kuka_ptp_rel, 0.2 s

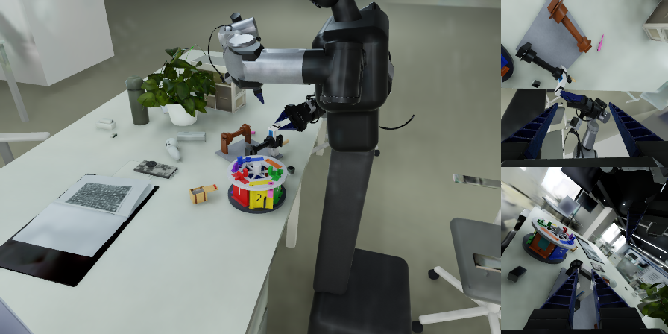R joints 21 -24 -6 -91 -125 74 112, 237 -159 158, 48 88 0, 66 -37 65, 28. L joints -95 18 -62 -71 99 76 0, 317 -180 276, -14 -39 -91, 33 -89 32, 102. Camera -52 1177 834, 25 -80 -54, -96 -29 0

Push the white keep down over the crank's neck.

R: PTP_REL {A1 -0.21, A2 0.18, A3 0.14, A4 0.74, A5 0.06, A6 0.21, A7 -0.53}
R: GRIP(13.5)
L: GRIP(103.0)
